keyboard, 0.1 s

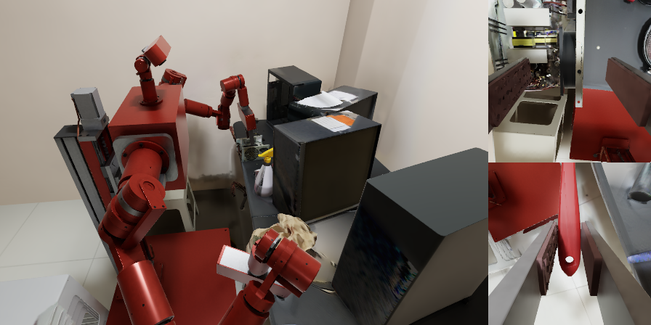R 13 646 383, -9 94 32, 95 17 -26, 18. L 32 653 1163, 16 99 4, 24 0 -97, 63. Camera 776, 0 56 83, 100 0 0

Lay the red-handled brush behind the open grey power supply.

R> f1 x18 L> f1 x1
